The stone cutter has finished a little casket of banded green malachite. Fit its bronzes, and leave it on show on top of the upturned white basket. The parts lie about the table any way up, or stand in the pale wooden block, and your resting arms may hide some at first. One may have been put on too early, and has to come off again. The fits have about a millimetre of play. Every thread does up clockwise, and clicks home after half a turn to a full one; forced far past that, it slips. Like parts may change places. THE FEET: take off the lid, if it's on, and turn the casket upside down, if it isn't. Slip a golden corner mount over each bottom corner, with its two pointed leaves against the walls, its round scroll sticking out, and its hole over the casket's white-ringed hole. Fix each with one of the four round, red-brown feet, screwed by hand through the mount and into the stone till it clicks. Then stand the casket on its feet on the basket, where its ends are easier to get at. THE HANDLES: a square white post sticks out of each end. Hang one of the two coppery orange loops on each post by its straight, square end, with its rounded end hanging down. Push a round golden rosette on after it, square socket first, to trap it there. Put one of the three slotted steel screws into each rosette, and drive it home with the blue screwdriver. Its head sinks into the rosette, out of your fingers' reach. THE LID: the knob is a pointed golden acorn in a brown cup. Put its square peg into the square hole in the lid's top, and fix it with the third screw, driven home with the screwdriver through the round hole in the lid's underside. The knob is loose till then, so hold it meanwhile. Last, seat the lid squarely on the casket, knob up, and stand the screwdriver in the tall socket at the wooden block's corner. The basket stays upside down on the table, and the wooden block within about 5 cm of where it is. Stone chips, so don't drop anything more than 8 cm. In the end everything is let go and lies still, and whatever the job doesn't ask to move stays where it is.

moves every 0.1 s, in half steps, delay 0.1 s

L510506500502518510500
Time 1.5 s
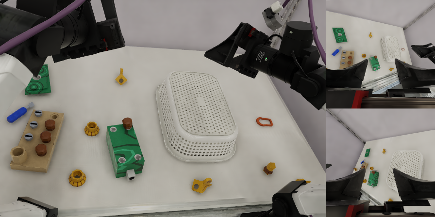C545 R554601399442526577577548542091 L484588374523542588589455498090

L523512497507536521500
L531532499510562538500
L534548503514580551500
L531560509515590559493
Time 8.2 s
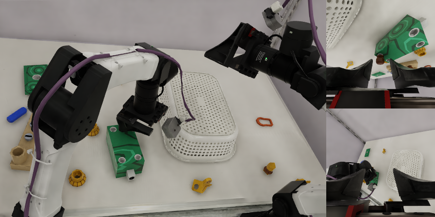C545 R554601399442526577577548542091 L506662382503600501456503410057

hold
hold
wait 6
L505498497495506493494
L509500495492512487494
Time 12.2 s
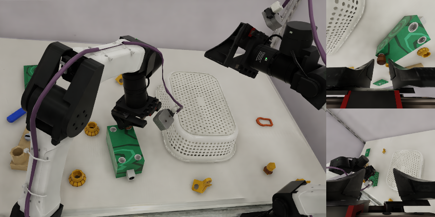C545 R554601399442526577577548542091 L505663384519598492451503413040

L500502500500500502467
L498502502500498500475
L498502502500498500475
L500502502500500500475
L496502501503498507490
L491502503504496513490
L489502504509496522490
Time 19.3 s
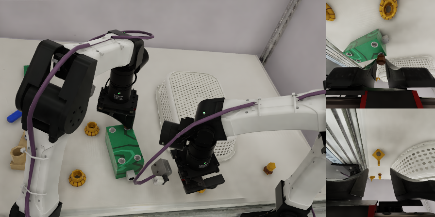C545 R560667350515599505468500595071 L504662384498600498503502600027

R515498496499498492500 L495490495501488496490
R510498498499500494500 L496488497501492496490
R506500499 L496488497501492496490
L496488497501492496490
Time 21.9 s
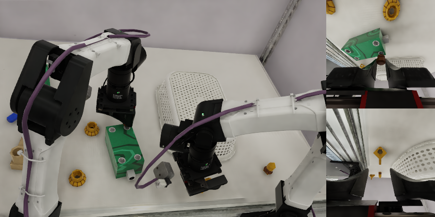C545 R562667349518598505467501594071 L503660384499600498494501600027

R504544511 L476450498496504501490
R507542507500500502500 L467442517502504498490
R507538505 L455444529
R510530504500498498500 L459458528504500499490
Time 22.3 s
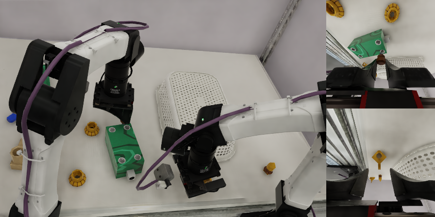C545 R563672350516599505469500595071 L499654384499600496495504600026

R512524502 L470468526506498499490
R508516501 L487480516
R508512501 L494488511
R508510501 L496488512
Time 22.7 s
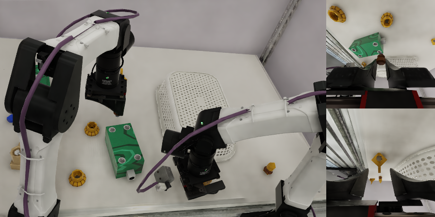C545 R564674350516599505469500595071 L496652386499600497494503600026

R508508501 L498488512
R508508501 L498488514
R508506501 L498490512
R508506501 L497496508
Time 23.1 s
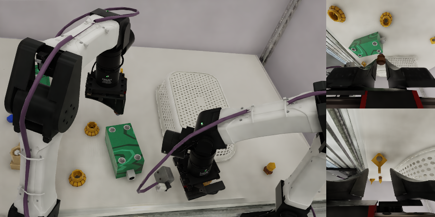C545 R564675350517598505469501595071 L496650387500600499494501600026

R504504503 L497502504
L498504502
hold
hold
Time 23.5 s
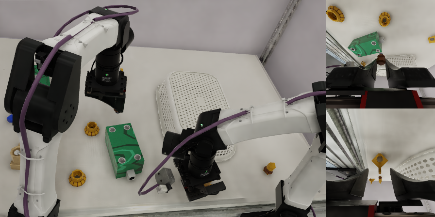C545 R565675350517598505468501595071 L496650387500600499494501600026

hold
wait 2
R500500500498500500460
R500500500498500500460
R500500500498500500460
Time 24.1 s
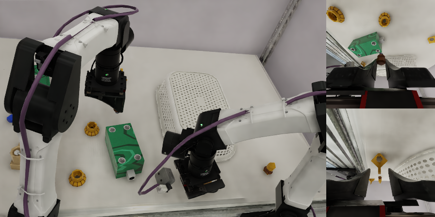C545 R565676351518598505468501595032 L496650387500600499494501600026

R498498498498500500468
R498498498500500500473
R498498498500500500489
R496498497500500502494
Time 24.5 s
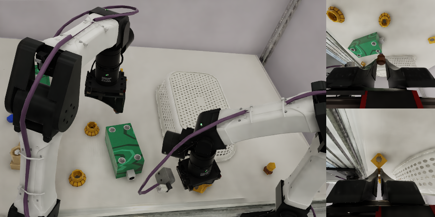C545 R565676351518598505468501595008 L496650387499600499494501600026

R496498499500500502494
R496498499500500502494
R503486496498502498494
R509472493497502495494
R491454493497510506494
R473436494499518518494
R423434500503536547494
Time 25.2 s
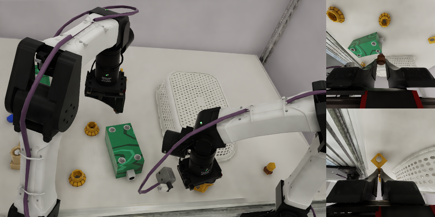C545 R565673350519598505469502595008 L496650387499600499494501600026

R386438504503554571494
R365442509503568587494
R352446515503574596494
R345440518503576600494
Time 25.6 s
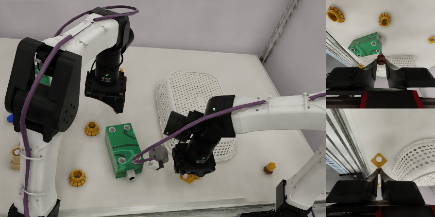C545 R553666351493600506490494599008 L496650387499600499494501600026

R345438520502576602494
R360444517501570597494
R368446514502564593494
R393470512503546573494
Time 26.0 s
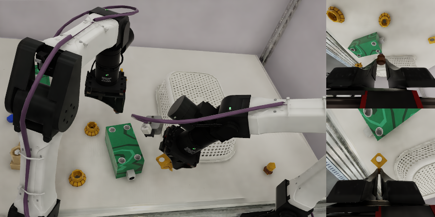C545 R535661353457589516526495596008 L496650387499600499494501600026

R414492509504530555494
R446508508503518533494
R469520505501510516494
R477512503502506510494
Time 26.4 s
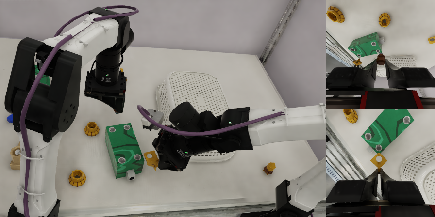C545 R527663354444580523540501592008 L496650387499600499494501600026

R481504503503504509494
R481494503504504511494
R481490503504504511494
R481490503504502511494
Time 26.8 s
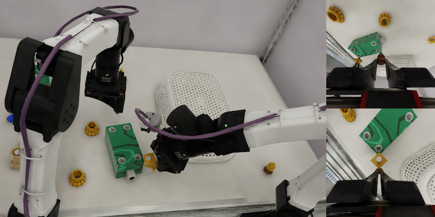C545 R527665354445580524540501592008 L496650387499600499494501600026

R484492501502502510494
R486492502503502509494
R490494502501502506494
R494494501
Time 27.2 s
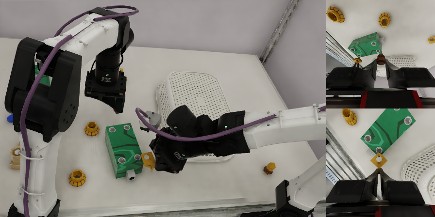C545 R525665354442578525541501591008 L496650387499600499494501600026

R496496501
hold
hold
hold
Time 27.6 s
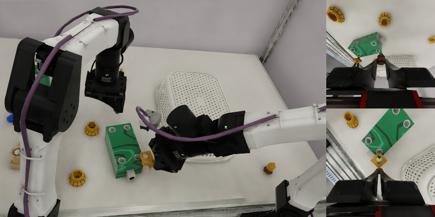C545 R524664354441577525541501591008 L496650387499600499494501600026

R496502501
R490504502500500502494
R481512507
R472518514498500502494
R469518517
R468510523
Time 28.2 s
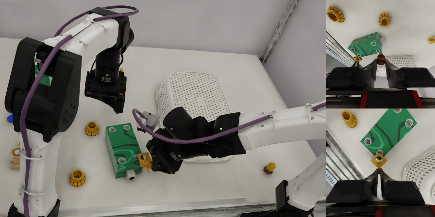C545 R523667354443578525541501591008 L496650387499600499494501600026

R465494517499500506494
R470492510
R481494505
R489496504
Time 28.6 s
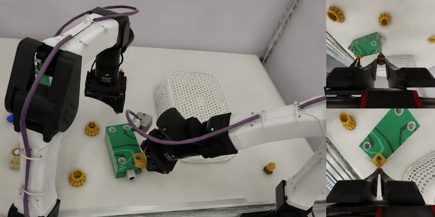C545 R520669356442578525542501591008 L496650387499600499494501600026

R491496507
R491496507
R491496505
R491496505
R491496505
R491496505
R491496505
R493496505
R496496501
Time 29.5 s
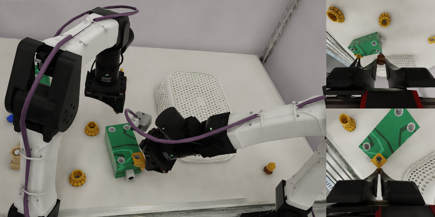C545 R519669356442577525542502591008 L496650387499600499494501600026

R498496502
R498496500
R498496500
R498496500
R498496500
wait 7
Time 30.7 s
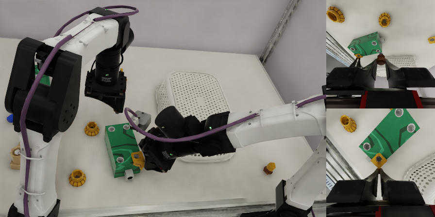C545 R519669356441577525542503591008 L496650387499600499494501600026

hold
R498500502501502496494
R496502501499502494494
R496502501499502494534
R502506502501502496534
R508508499501502496529
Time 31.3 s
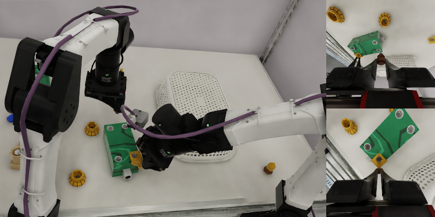C545 R517668357442577525542503591025 L496650387499600499494501600026

R514514498499502494500
R514514498499502494500
R514514498499502494500
R514514500501502494500
R523510495499504492500
R534506491498504490500
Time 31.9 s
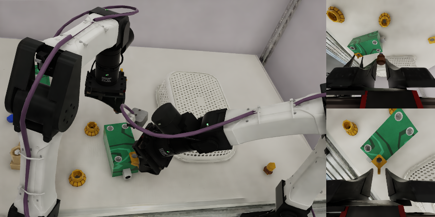C545 R517667357442577525542502591041 L496650387499600499494501600026

R545488485498502490500
R552468478497500493500
R546456479 L497488491496502499490
R536458477 L495478483492502501490
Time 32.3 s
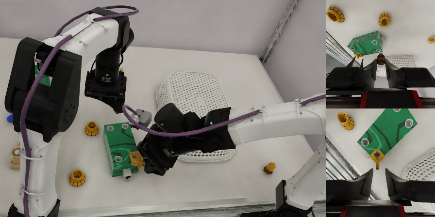C545 R521666356445580525543501590041 L496650387499600499494501600026

R550486477491504493500 L501458480496510501490
R567508476484506483500 L508446473496520499490
R615512477474514474500 L535468443498548500490
R655512478465520466500 L560492414502572500490
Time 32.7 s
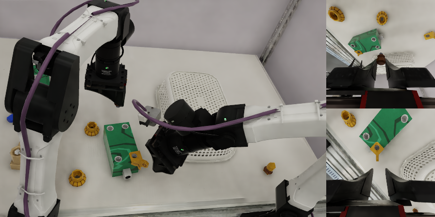C545 R528662354448582523545503589041 L496643389500600502499498600026

R685508482459526463508 L585524374500592500490
R697506480457526463508 L598532351504600499490
R698508474455524463509 L580536377507584495490
R697510470453520462500 L563542407507564495490
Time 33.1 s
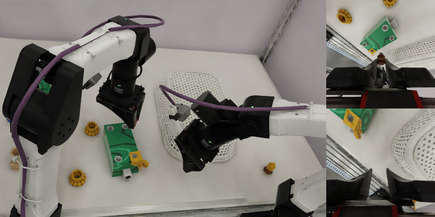C545 R554660357464591519561508579049 L509649367499600499543502590026

R693508469453516462506 L531544446503536496490
R691508469453514462500 L511542465498516500490
R689508469453512462507 L501524480500508500490
R687506468455512465505 L502508484500506498490
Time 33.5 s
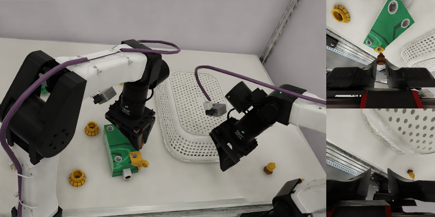C545 R581660360481598508577510564055 L512656361498600498553503585026

R685502470455512467507 L504502486502506498490
R683500472455514467500 L504500486
R680496475453516466506 L502500484
R678488485457516467500 L500500484
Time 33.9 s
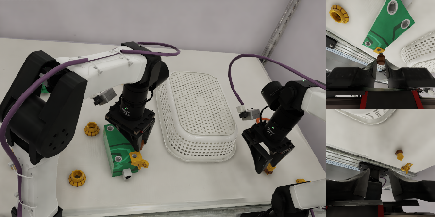C545 R606661359495600492588508548062 L512656362499600499554502584026

R673484495460518469506 L500498484
R670486498464522472500 L499494492
R632504498471518479505 L501494496
R595520499478514486500
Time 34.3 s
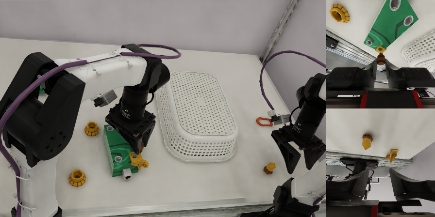C545 R635662361507596473597501526068 L513656360499600499556501583026

R546526493485504496500
R514524490490500500500
R502512490493498503500
R498506486493498503500
